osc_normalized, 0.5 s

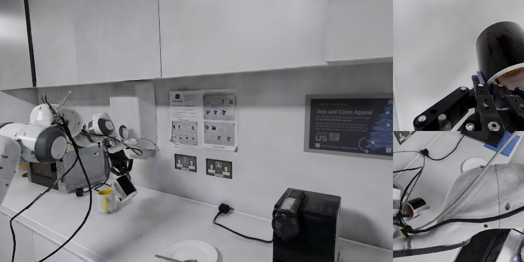R 679 213 167, 15 -36 -92, -97 14 -21, 7. Camera -94 -778 562, 80 59 -13, 59 -81 -2

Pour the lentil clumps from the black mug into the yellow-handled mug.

[0.003, 0.214, 0.017, -0.516, -0.110, 0.198, 1.00]
